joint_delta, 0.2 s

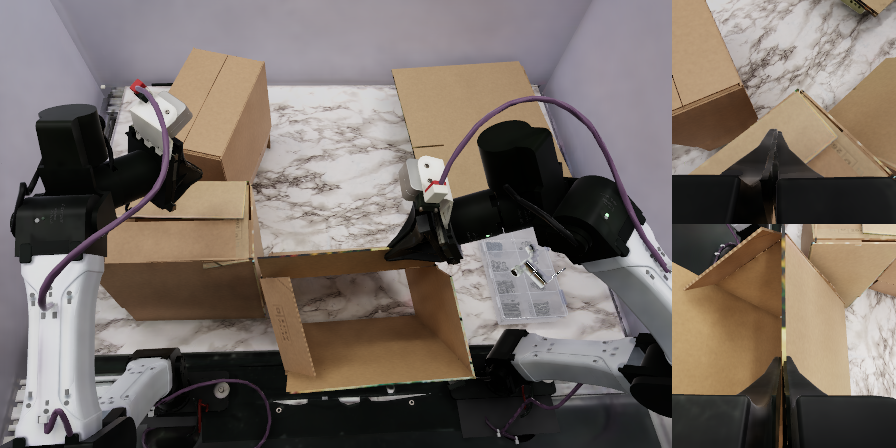R joints 48 60 86 -59 -37 -24, 97 -62 361, -2 90 -43, 100 3 2, 3. L joints 1 57 79 -53 38 19, 246 219 346, 69 -59 -42, -65 -76 0, 0. Camera -193 53 933, 50 -6 -86, -5 -100 4

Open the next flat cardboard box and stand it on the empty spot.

R370559543418370372497
